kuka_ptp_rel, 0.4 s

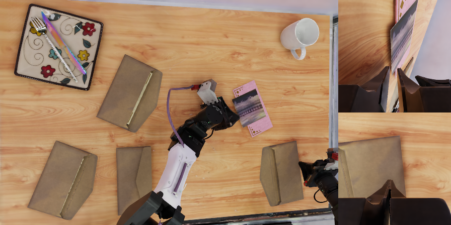R joints -30 72 35 -20 -20 -28, 258 -407 55, 61 3 -79, 6 -100 0, 0. L joints -40 143 97 15 24 -76, 416 -171 22, 33 -81 -48, 20 -43 88, 13. Camera 448 204 857, -2 -18 -98, 1 -98 18

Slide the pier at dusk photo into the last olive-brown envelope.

L: PTP_REL {A1 -0.03, A2 -0.01, A3 -0.12, A4 0.04, A5 -0.05, A6 -0.06}
L: GRIP(13.9)
